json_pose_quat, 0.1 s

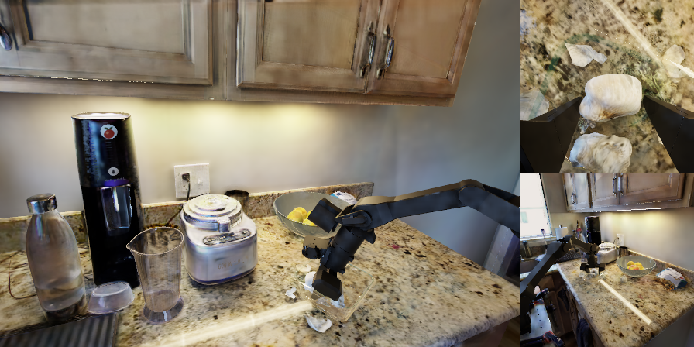R 466 339 27, 22 26 -94, 75 -66 0, 71. Camera 20 698 502, 88 -36 -31, -36 -93 5
{"arm": {"position": [0.466, 0.339, 0.027], "rotation": [0.072, -0.897, -0.407, -0.157], "gripper": 0.071}}

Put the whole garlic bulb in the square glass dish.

{"arm": {"position": [0.465, 0.340, 0.027], "rotation": [0.073, -0.897, -0.408, -0.157], "gripper": 0.068}}
